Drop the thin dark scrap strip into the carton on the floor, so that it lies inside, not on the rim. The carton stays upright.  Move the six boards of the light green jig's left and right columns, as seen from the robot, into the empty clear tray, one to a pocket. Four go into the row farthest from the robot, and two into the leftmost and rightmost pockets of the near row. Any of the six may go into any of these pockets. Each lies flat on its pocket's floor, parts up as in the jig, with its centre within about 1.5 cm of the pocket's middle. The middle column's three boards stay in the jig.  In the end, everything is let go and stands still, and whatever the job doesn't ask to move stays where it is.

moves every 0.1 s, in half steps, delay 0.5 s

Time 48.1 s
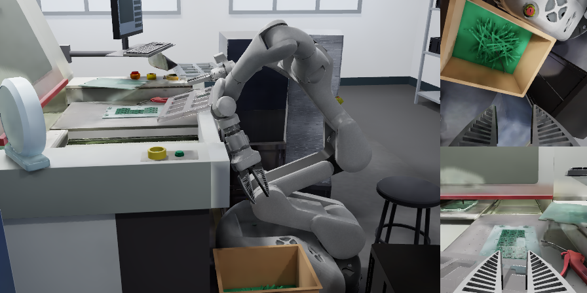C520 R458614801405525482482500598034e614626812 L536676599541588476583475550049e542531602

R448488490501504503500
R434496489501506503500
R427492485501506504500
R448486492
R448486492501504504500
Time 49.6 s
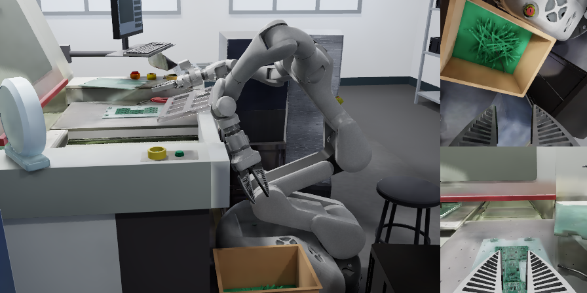C520 R414621789404526493493500600034e570622826 L536676599541588476583475550049e542531602

R442456501502506507500e439512474
R444460495506508496521e414512461
R443502482510510478521
R449482482512508472512
R462464487512506472500
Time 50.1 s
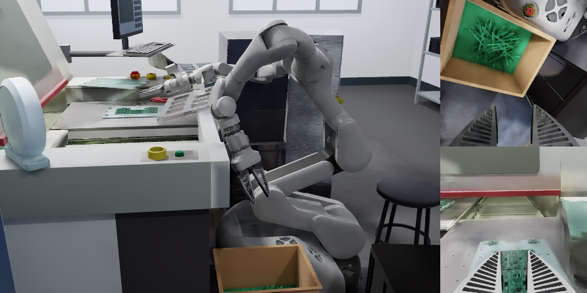C520 R399626785404529496496500600034e554618825 L536676599541588476583475550049e542531602

R478476486512506472500
R484484484513506471500
R483498483513504471500
R469478515513510475500e435346498
R458468523508512488500e450390486
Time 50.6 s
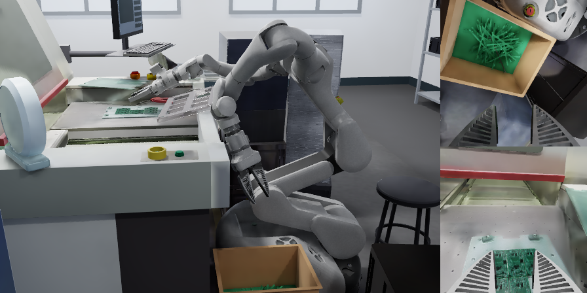C520 R388630782411546506502491600054e530617815 L536676599541588476583475550049e542531602

R453462519504508499500e464434481
R461466497499502504500
R482492491
R487504493
R487506495
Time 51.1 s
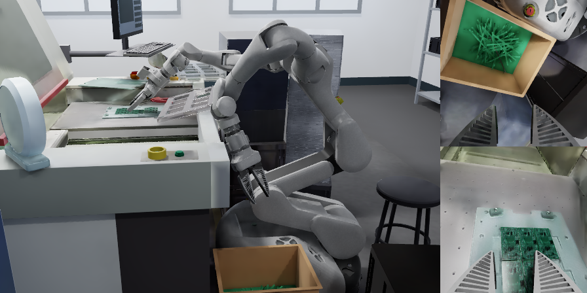C520 R387641778429569514500480598055e512599808 L536676599541588476583475550049e542531602

R487506495e498488499
R489506494e497486501
R485490495
R487496493
R489502494
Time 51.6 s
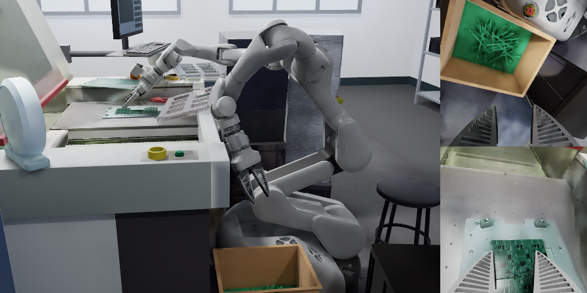C520 R381638779430569516502479598055e507592805 L536676599541588476583475550049e542531602

R489500494
R493498495
R495498496e501492503
R495498496
R494488494
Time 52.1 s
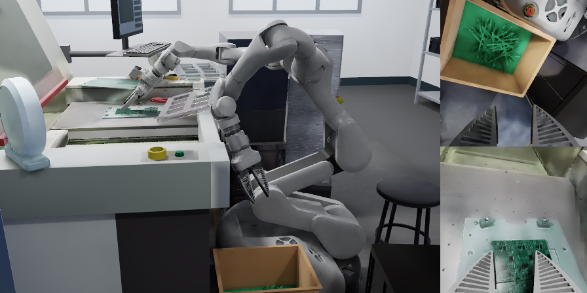C520 R380640779430569517502479598055e507591805 L536676599541588476583475550049e542531602

R496490494
R499498496
hold
hold
hold
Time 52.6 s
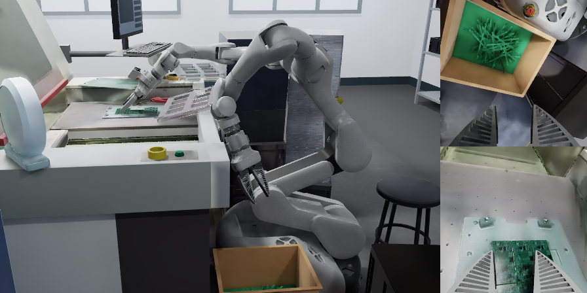C520 R379641779430569517502478598055e506590804 L536676599541588476583475550049e542531602

hold
R501508498500504500500
R503516499500506500500
R503520503
R503522503
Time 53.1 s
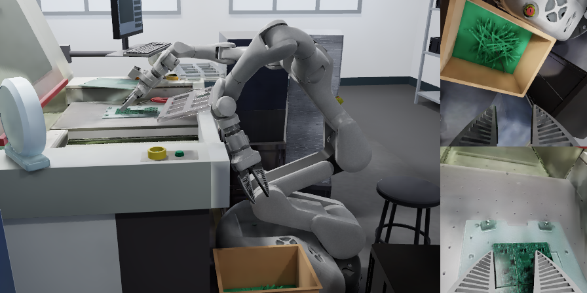C520 R378641778429569516502479598055e506590804 L536676599541588476583475550049e542531602

R502516505
R501512504
R500510506e504490508
R500510506e504486508
R497498503
